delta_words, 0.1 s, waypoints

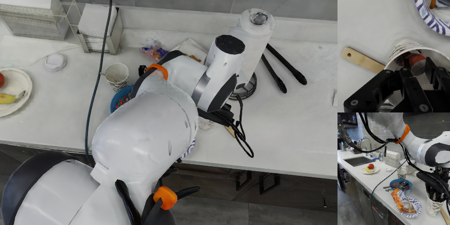R 119 789 398, -4 100 -2, -91 -3 40, 27. Camera 873, -1 89 46, 100 1 0

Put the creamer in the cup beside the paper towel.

R right 6 up 1 away 6 tipaway 1 cw 1 tipright 2 close 26
